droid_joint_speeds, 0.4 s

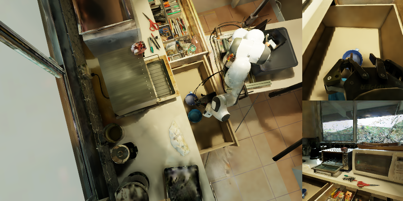R joints 35 27 19 -128 -49 114 -12, 348 258 166, 23 -64 -73, -97 -24 -10, 60. Camera 796 507 1773, -3 -18 -98, -98 19 0

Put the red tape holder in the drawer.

[-0.26, -0.75, -0.04, -0.27, 0.38, 0.11, -0.21, 0.00]
